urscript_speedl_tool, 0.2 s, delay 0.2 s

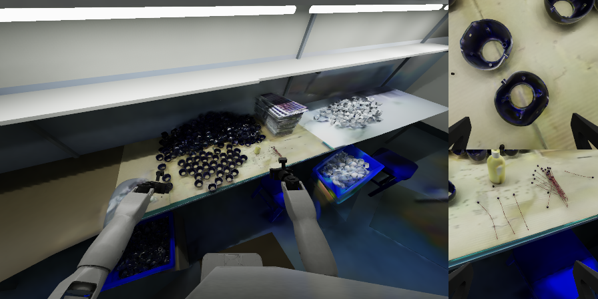R 354 716 442, 9 60 79, 99 -13 -2, 89. L -420 830 378, 5 86 51, 99 1 -13, 89. Base. Camera 913, 0 76 65, 100 0 0

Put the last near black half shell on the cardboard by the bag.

speedl(in_tool([0.000, 0.000, 0.000, 0.00, 0.00, 0.00]), a=5) # right
rq_move(3) # right
speedl(in_tool([-0.016, 0.176, 0.027, -0.06, -0.05, -0.01]), a=5) # left
rq_move(0) # left
set_base([0.000, 0.000, 0.00])
